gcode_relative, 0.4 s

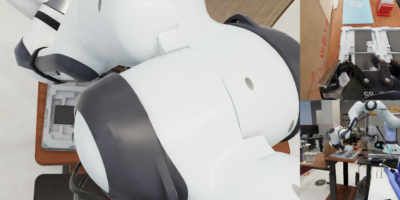R 596 76 48, -2 -67 -75, -100 6 -2, 57. Camera 148 200 851, 38 -19 -91, -9 -98 16

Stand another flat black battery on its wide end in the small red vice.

G91 G1 X1.0 Y12.8 Z-7.2 A0.2 B0.1 C-0.1 S57.1
